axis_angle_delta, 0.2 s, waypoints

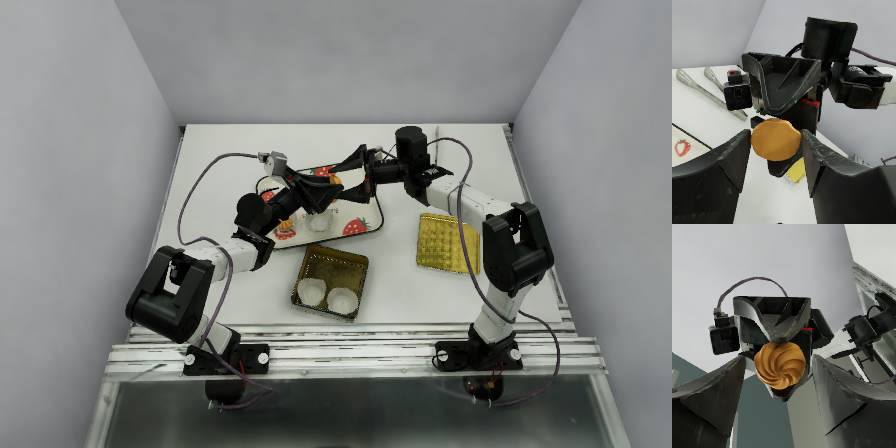R 342 37 263, 5 98 -20, -49 -15 -86, 60. L 337 44 266, 57 -78 24, -76 -40 52, 42. Camera -169 45 952, 50 -1 -86, -1 -100 0

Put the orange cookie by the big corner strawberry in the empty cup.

right gripper: 5.7
left gripper: 2.8
